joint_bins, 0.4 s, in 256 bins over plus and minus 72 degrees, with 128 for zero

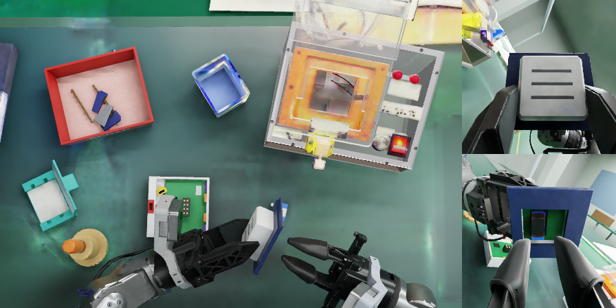R joints 16 -32 2 2 21 -60 59, 156 -99 136, 40 91 11, 78 -40 47, 20. L joints -3 23 -31 -8 -72 19 -40, 176 -49 137, 34 -90 27, -48 8 88, 50. Camera 169 -15 859, 15 -2 -99, -1 -100 1

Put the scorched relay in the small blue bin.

127 135 128 130 123 128 125 59 128 128 128 128 128 128 128 27
